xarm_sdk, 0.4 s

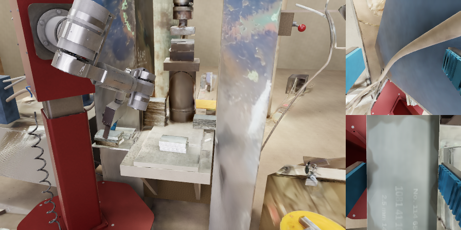R 197 100 36, -23 28 -93, 74 67 2, 65. L 255 454 475, 55 -4 -83, 47 -81 35, 74. Camera -160 -951 550, 52 77 -37, 83 -56 0
right.set_servo_cartesian([197.2, 100.3, 36.4, 178.6, -21.3, 132.5])
right.set_gripper_position(746)
left.set_servo_cartesian([254.8, 454.1, 475.0, 157.4, -25.6, 40.0])
left.set_gripper_position(850)

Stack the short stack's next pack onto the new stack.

right.set_servo_cartesian([197.5, 100.3, 32.0, 178.9, -21.3, 132.4])
right.set_gripper_position(272)
